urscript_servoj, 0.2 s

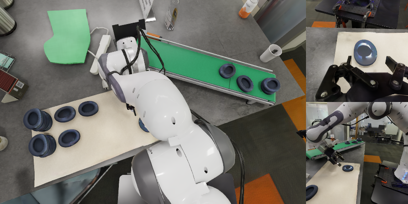R joints 22 50 -4 -75 2 78 -2, 488 172 65, -70 -25 -67, -33 94 -1, 88. Camera 291 202 818, 32 -9 -94, -1 -100 9
servoj([0.3882, 0.8728, -0.0669, -1.3114, 0.0367, 1.3596, -0.0378])
rq_move(2)

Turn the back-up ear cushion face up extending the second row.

servoj([0.3788, 0.9854, -0.0651, -1.2358, 0.0434, 1.3091, -0.0382])
rq_move(0)
